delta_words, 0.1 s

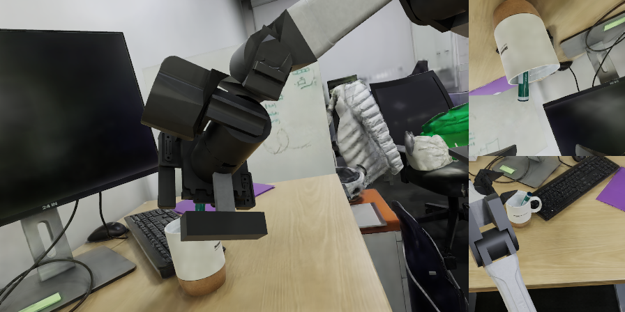R -83 69 473, -49 48 73, -87 -33 -37, 74. Camera 286, -3 15 99, 98 21 0

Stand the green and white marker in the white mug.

done
